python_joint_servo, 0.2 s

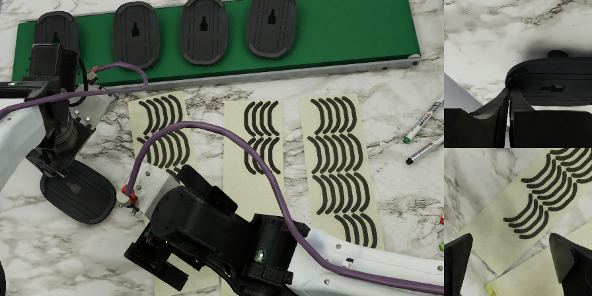R joints 71 104 72 -9 8 6, 181 142 106, 38 66 -65, 87 -49 0, 87. L joints 0 97 64 -48 -15 30, 297 370 57, 15 26 -95, -47 -83 -30, 4. Camera 4 0 852, 38 10 -92, 4 -99 -9
right.servo_j([1.235, 1.815, 1.248, -0.165, 0.139, 0.104])
right.gripper.move(0.087)
left.servo_j([0.002, 1.695, 1.114, -0.830, -0.254, 0.527])
left.gripper.move(0.004)

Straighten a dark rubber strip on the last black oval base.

left.gripper.move(0.020)
